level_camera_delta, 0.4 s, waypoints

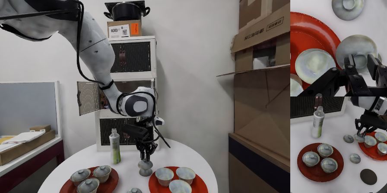R -12 338 584, -3 100 -2, -76 -1 65, 26. Camera 459, 0 6 100, 100 4 0

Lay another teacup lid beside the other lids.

R438522517501500498474
